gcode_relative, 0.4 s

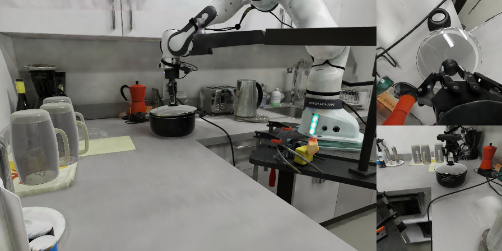R 667 11 168, -7 0 -100, -41 91 3, 46. Camera -43 1047 373, 50 -83 -26, -86 -51 0

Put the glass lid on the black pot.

G91 G1 X1.4 Y0.4 Z-7.3 A-0.1 B-2.2 C-0.1 S5.3
